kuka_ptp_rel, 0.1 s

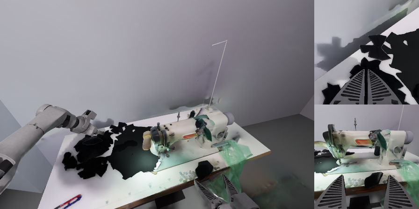R joints -119 -50 -7 -134 22 15 -29, 328 -200 104, 92 17 -35, 19 -98 0, 118. L joints 18 48 25 -71 -23 52 -36, 665 402 33, 51 -21 -84, -38 -92 -1, 5. Base. Camera 49 23 667, 84 1 -54, 1 -100 0

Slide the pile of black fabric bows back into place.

R: GRIP(120.0)
L: PTP_REL {A1 0.19, A2 0.15, A3 -0.10, A4 -0.12, A5 -0.09, A6 -0.03, A7 -0.02}
L: GRIP(6.0)
